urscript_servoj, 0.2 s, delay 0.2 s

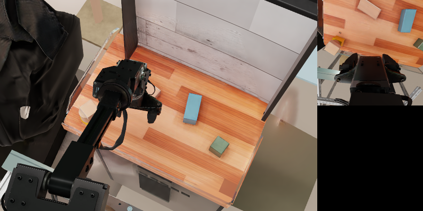R joints 12 -5 38 1 59 -5, 229 34 118, -4 -2 -100, 24 -97 1, 56. Camera -17 -130 887, 33 16 -93, 42 -91 0
servoj([0.2023, -0.0907, 0.6672, 0.0153, 1.0371, -0.0792])
rq_move(0)

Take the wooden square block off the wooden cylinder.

servoj([0.5367, -0.0712, 0.6536, 0.0204, 0.9909, -0.4889])
